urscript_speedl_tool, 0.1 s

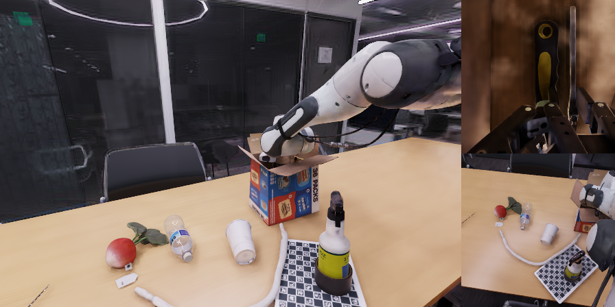R 195 454 813, 1 100 -2, 45 -2 -89, 27. Camera 501, -1 29 96, 100 2 0

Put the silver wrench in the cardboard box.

speedl(in_tool([0.001, -0.004, -0.187, -0.01, 0.02, -0.01]), a=5)
rq_move(179)
